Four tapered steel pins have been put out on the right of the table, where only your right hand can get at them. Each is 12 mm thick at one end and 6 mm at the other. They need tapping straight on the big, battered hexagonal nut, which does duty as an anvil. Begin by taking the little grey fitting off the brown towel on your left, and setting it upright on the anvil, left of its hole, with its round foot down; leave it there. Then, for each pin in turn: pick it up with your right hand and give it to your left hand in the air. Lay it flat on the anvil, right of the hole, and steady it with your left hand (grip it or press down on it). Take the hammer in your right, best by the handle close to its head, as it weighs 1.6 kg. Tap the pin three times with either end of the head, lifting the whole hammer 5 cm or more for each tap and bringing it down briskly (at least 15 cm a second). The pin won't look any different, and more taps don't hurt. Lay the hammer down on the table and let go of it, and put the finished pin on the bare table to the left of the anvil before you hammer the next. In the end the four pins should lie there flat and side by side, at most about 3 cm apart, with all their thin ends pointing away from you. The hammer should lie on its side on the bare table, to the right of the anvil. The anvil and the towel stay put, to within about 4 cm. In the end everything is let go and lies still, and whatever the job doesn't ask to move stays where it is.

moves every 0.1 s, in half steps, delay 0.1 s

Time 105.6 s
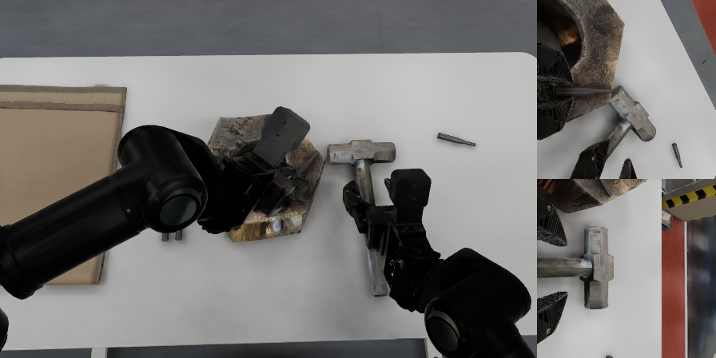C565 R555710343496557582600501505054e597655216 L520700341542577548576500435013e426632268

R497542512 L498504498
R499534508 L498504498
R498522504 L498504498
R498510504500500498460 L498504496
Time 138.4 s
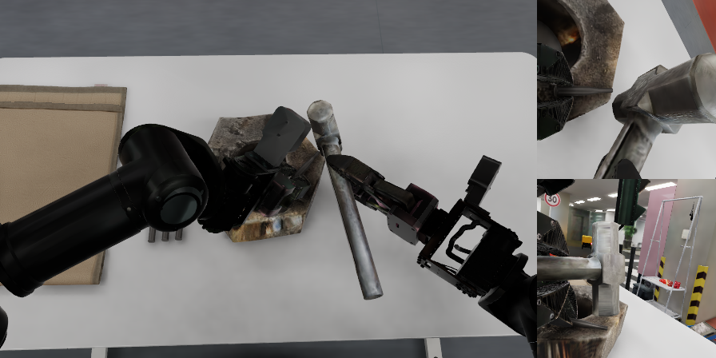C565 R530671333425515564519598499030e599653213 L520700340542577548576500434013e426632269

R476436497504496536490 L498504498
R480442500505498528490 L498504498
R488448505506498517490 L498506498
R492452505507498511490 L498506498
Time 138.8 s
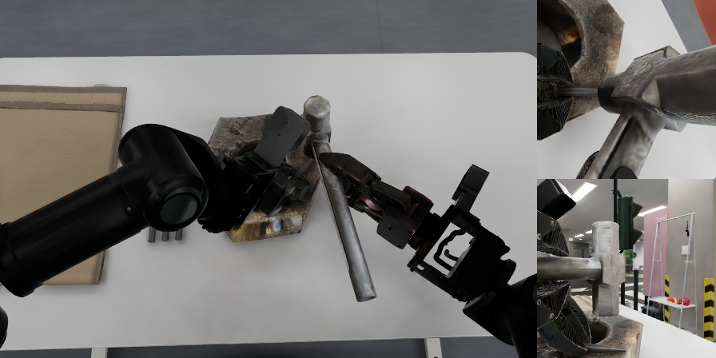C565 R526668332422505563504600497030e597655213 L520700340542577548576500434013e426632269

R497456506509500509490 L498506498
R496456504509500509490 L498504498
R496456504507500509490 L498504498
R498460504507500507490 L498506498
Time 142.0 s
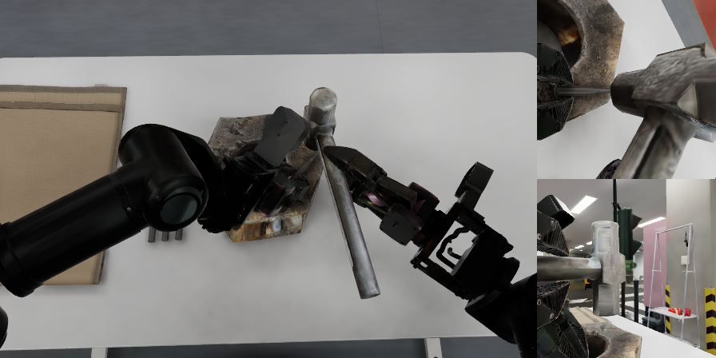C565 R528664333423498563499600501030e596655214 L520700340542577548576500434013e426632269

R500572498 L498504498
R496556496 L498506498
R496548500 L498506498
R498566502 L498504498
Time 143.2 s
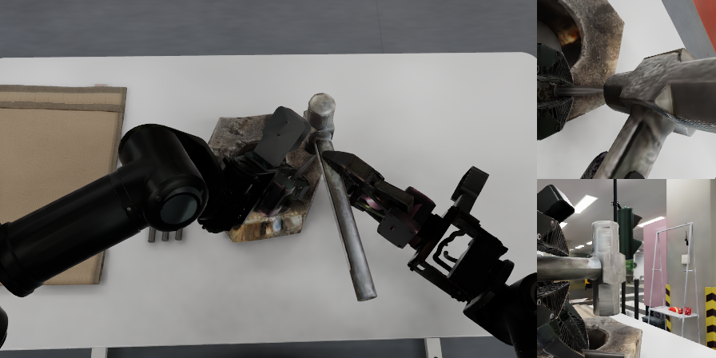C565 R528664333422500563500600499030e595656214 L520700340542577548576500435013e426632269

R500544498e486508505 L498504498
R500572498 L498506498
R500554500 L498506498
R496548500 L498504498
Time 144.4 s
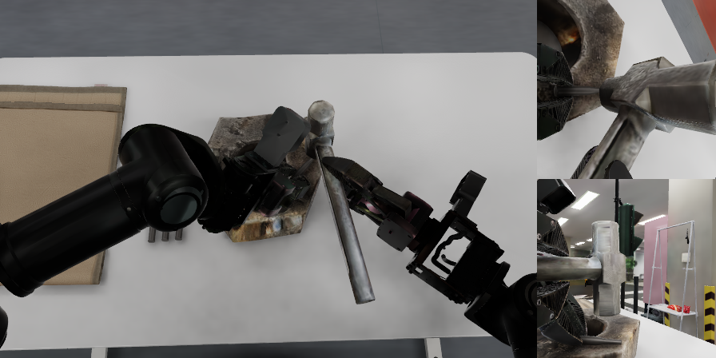C565 R530672333423505563508600501030e596655214 L520700340542577548576500435013e425632268

R533516511504504463490 L484484484500498500490
R530526513506504461490 L477470470500494498490
R532528515506504459490 L476454462500492496490
R532526517506506459490 L475452456501490492490
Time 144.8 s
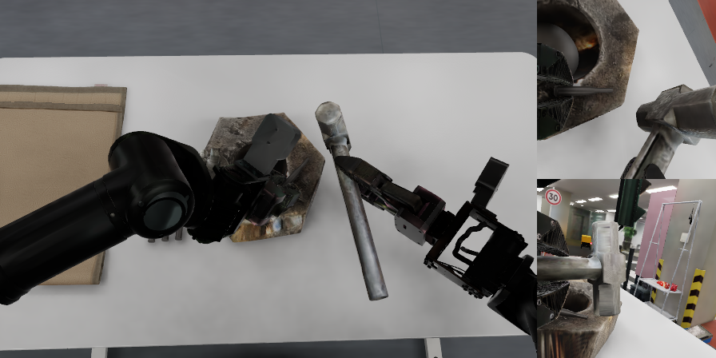C565 R536677335428523566534594504030e600653213 L514698334539579548578499438013e419633265

R534524519506506459490 L471458455501486490490
R532524519506506461490 L467470449499482488490
R532526519506504459490 L467470453501482488490
R532524521508504459490 L459478458501480488490
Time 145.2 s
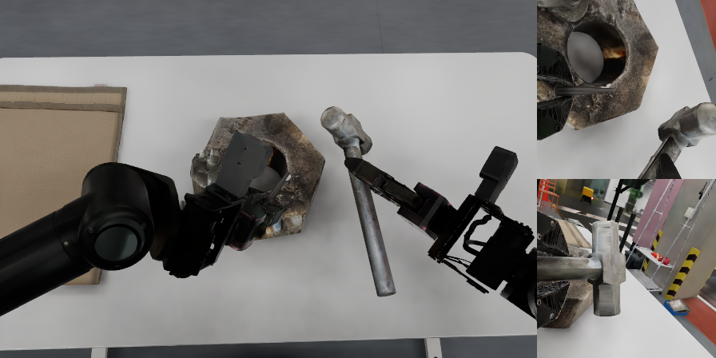C565 R542683337439540569559581505030e603651214 L506694324537578551585494448013e409635256

R533520523508504459490 L458482460499480488490
R533520523508506461490 L450488465499478488490
R533520523508506459490 L448488469499476486490e454508430
R537520522508506459490 L445492470499474486490e456504428
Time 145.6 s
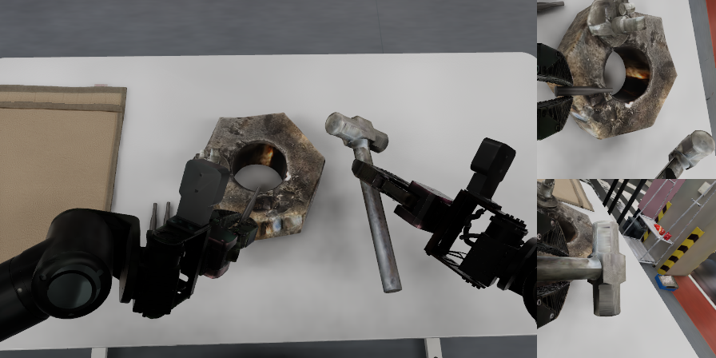C565 R548689340454552572579561506030e604650216 L494694316534577555592487462013e399636244

R537518524508506459490 L445492472499474486490
R537522524508506459490 L444494480499478488490
R535524524510506459490 L442498486499480490490
R528534519510506461490e485510510 L442502500501482492490
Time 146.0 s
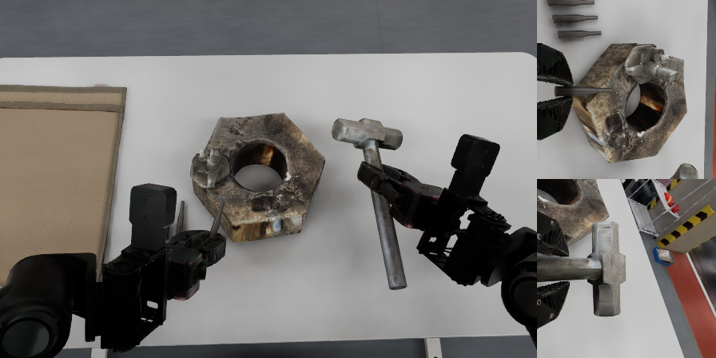C565 R554695343471560575593537506030e604650218 L482696310529576558595479479013e390634231

R522542516508508461490 L443506510501486492490
R513554513506508463490 L442508518501488494490
R513562511508506463490 L436512523502488496490
R515558508507506469490 L436514525501488494490
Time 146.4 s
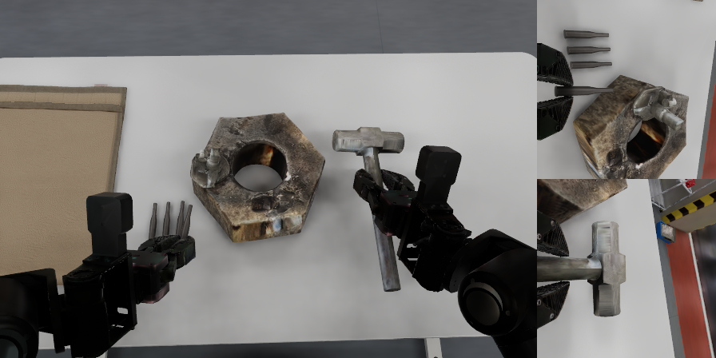C565 R555706344488562578599512505030e600653219 L470700311527576559596475487013e385628225

R513552507505506473490 L434514527501488494490
R515534512506506483490 L434512525502488496490
R518524514505504489490 L436512525502488496490
R520512514505504491490 L438512525501488494490e492490483
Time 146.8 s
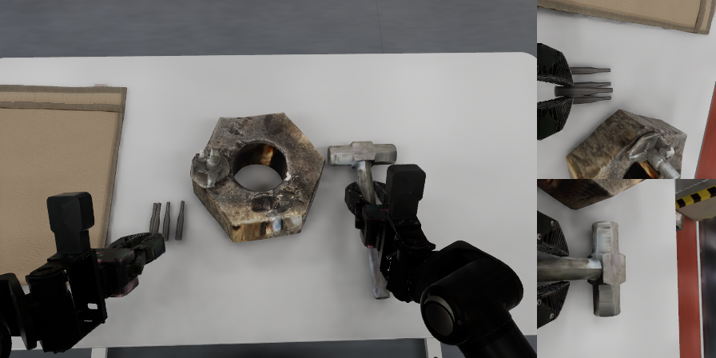C565 R554716344495562578600503504030e596655220 L456705314525576560596472495013e381624221

R519508512505504493490 L436514527501488494490e492492485
R521510506503504494525 L459522528502490496490
R520510502501504494525 L481530532502494498490
R520512498499504492523 L506526523
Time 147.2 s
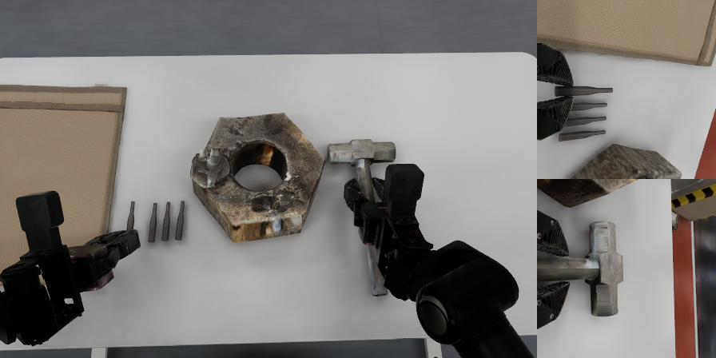C565 R554714347495559580600504504044e595655221 L447712317523576560595470502013e381624219

R519522490497504492510 L510520517
R519522490497502492500 L514508515
R521522490497502492500 L512502515
R516506484495502494500 L507500507502498500514
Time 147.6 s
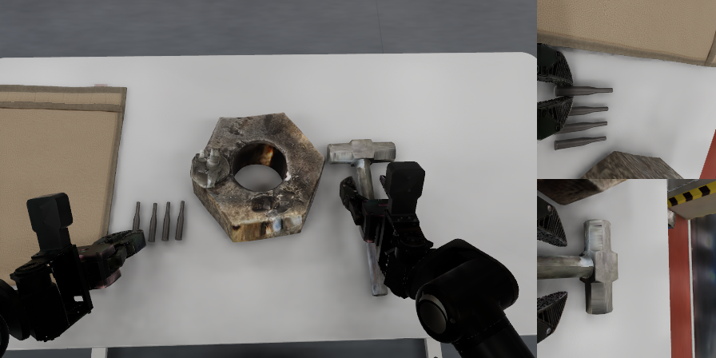C565 R556715346496560580600502503053e596655220 L449716319523575561595469501013e383628220

R510486483 L504498504502498500506
R503466488 L502498502500500500505
R505464489
R505458489 L494470497
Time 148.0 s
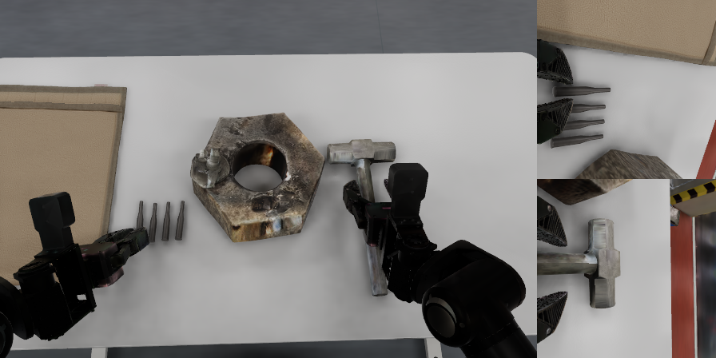C565 R556710343497561579600501503053e598654219 L449716320523575562595469502018e383627220

R507450491 L487442491
R527444493 L490418497
R548444493 L494412503
R540466498 L499440506
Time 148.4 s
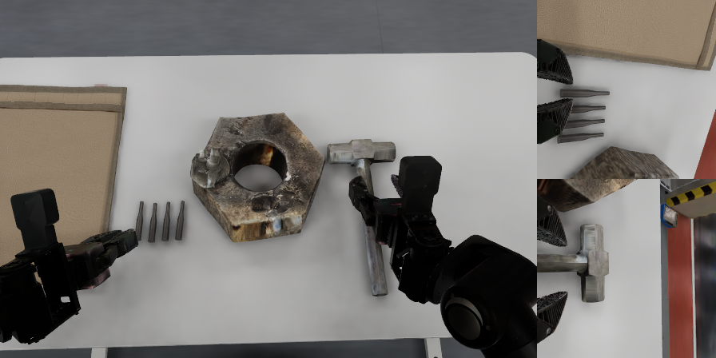C565 R560700341497561579600501503053e601652218 L445706316522577560595470503018e379621219

R518490500e501500492 L503468510
R504504498 L507486507
L507486509
L509484511
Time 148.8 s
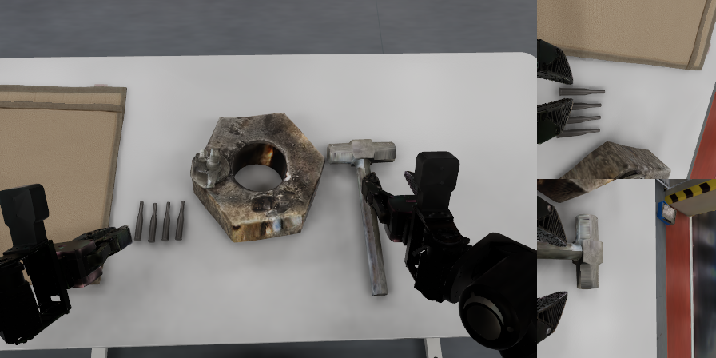C565 R562698342498561579600501503053e603651217 L445703316522576560595470502018e378617219

L509484511
L505488510
L503492506
L502496504
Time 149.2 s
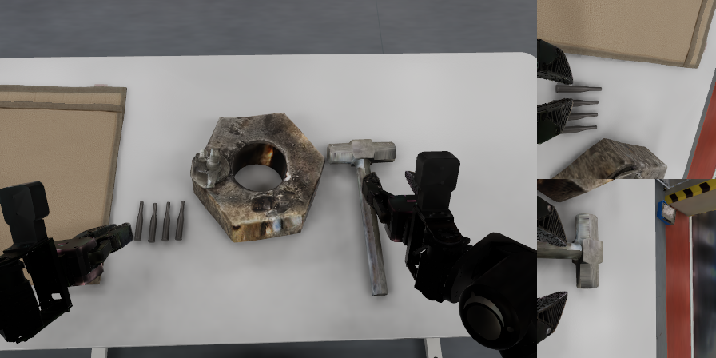C565 R562698342498561579600501503053e603651217 L445702317523576561595470502018e378617219

L502496502
hold
hold
hold
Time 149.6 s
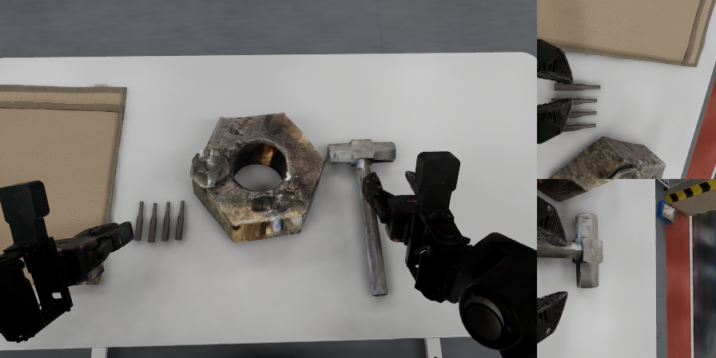C565 R562698341498561579600500502053e603651217 L446702317523575561595469502018e378617219

hold
R507482489500500500539 L493482491505498506540
R514464478500500500539 L488464481509498509540
R530432463502500498531 L486438461516498516540
R537412450502500498514 L481418450521496524525
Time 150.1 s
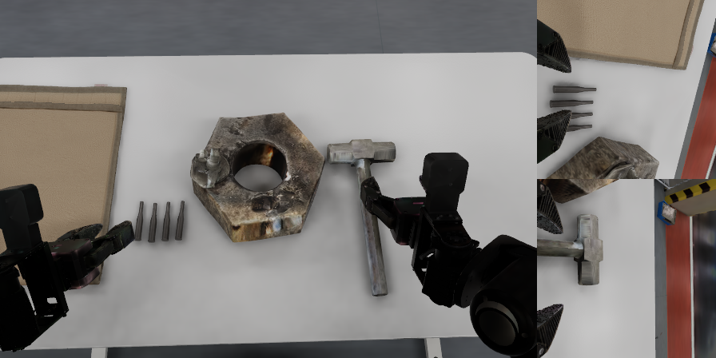C565 R564692337497562579600501503089e606648214 L442694315516572568597477502056e376611217

R534418460 L493430448516498518514
R525438471 L498454458509500511506
R514470484 L497482476505500506500
R508488495 L501498488
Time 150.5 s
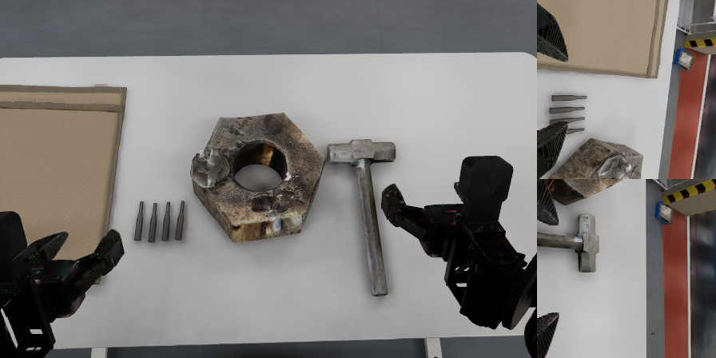C565 R570680330498560580600500503093e612644209 L441682308508566575599486502069e373600215

L499506492
L500504496
L500504496
L500504496
L500504496
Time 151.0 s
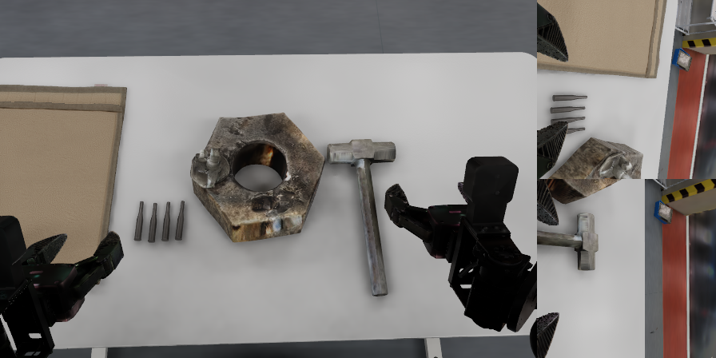C565 R570680330498561580600500503093e612644208 L440682308508566575599486502069e373599215

hold
hold
hold
hold
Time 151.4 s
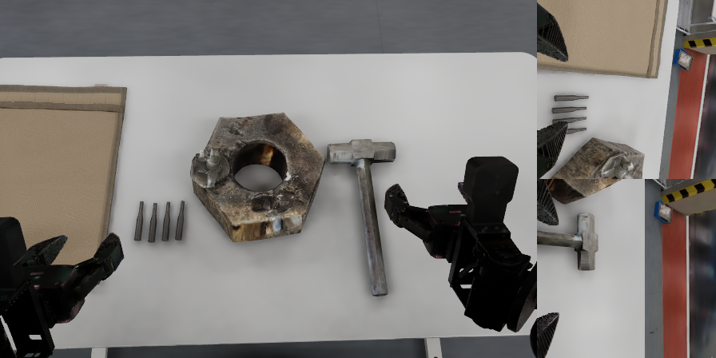C565 R570680330498561580600500503093e612644208 L440683307508566575599486502069e373599215

hold
hold
hold
hold
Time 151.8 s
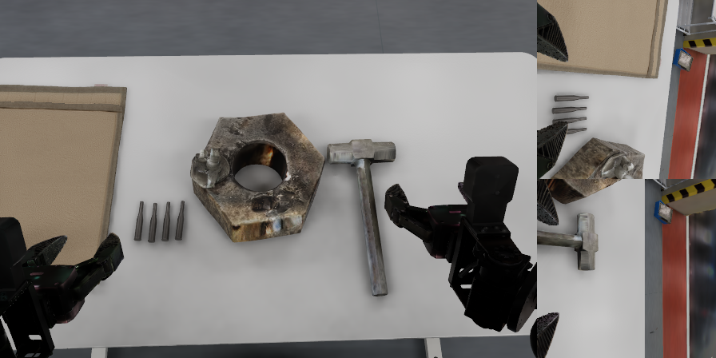C565 R570680330498561580600500503093e612644208 L440683307508566574599486502069e373599215

hold
hold
hold
hold
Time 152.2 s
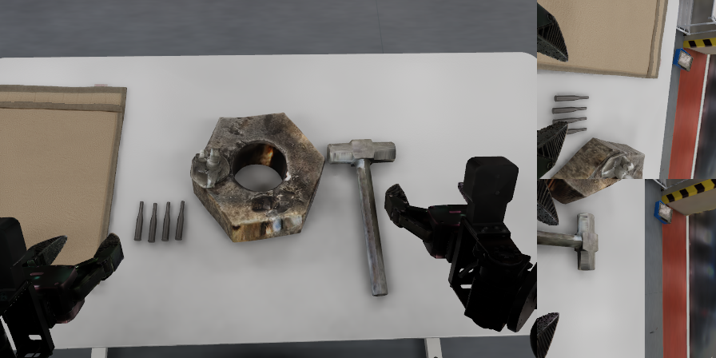C565 R570680330498561580600500503093e612644208 L440683307508566574599486502069e373599215

done
